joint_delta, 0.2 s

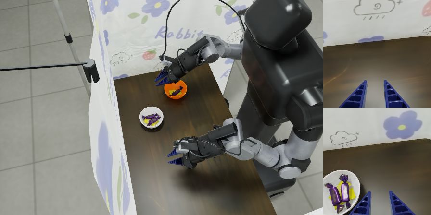R joints 13 -12 -1 -141 -10 64 -80, 384 -262 175, 84 0 -55, -4 -100 -7, 25. L joints -6 10 -13 -134 2 76 75, 431 130 193, 79 -17 -58, -16 -98 8, 24. Camera 574 544 1282, -13 -51 -85, -97 26 0

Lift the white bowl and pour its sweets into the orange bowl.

R572489517500520434548499 L500492438530459470455499
